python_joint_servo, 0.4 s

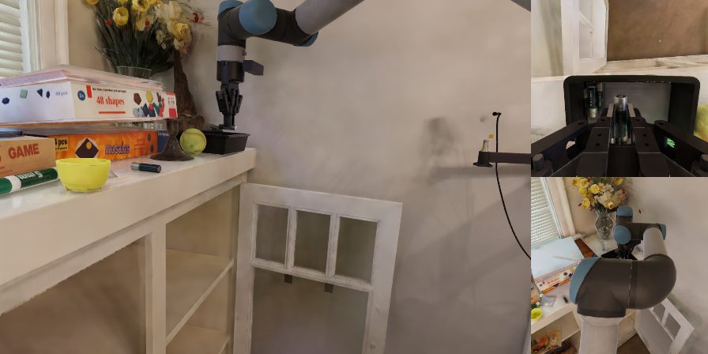R joints -238 -38 53 -105 -90 141, 545 -616 83, -1 0 -100, 32 95 0, 13. Camera 458 325 103, -2 -98 -18, -100 1 6
arm.servo_j([-4.150, -0.658, 0.925, -1.828, -1.575, 2.457])
arm.gripper.move(0.013)

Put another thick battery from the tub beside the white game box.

arm.servo_j([-4.168, -0.949, 1.222, -1.846, -1.572, 2.390])
arm.gripper.move(0.000)
